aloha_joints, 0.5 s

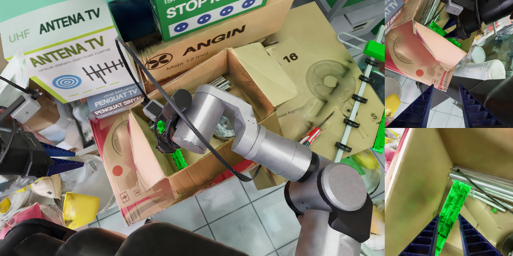R joints -89 -24 62 -92 -83 78 -76, 324 123 57, 0 38 -92, 94 -31 -13, 34. L joints 59 69 92 -136 141 82 83, 178 266 238, 30 -56 -77, -28 -82 49, 45. Camera 180 -1 764, 27 10 -96, 33 -94 0
[1.037, 1.212, 1.609, -2.372, 2.464, 1.425, 1.446, 0.44, -1.546, -0.426, 1.075, -1.605, -1.440, 1.369, -1.318, 0.33]

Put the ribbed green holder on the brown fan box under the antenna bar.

[1.037, 1.212, 1.609, -2.372, 2.464, 1.425, 1.446, 0.43, -1.765, -0.541, 0.836, -1.503, -1.674, 1.628, -1.380, 0.22]
